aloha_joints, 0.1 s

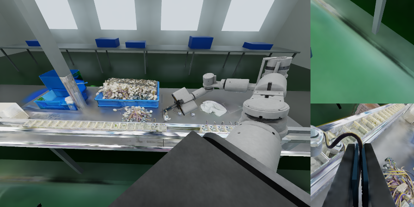R joints -21 4 6 -96 -18 -56 55, 383 -414 215, 34 87 -35, 87 -15 48, 2. L joints -80 -91 105 -98 20 43 -23, 516 415 -110, 74 1 -67, 2 -100 0, 94. Torso joints 170. Base. Head -40 38. Camera 44 -34 668, 60 -51 -62, -65 -76 1
[-1.398, -1.580, 1.826, -1.711, 0.346, 0.747, -0.398, 1.00, -0.361, 0.068, 0.104, -1.668, -0.320, -0.978, 0.968, 0.02, 0.170, 0.000, 0.000, 0.000, -0.698, 0.658]

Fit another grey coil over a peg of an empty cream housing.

[-1.398, -1.580, 1.826, -1.711, 0.346, 0.747, -0.398, 1.00, -0.392, 0.098, 0.079, -1.718, -0.293, -0.876, 0.927, 0.00, 0.170, 0.000, 0.000, 0.001, -0.697, 0.658]
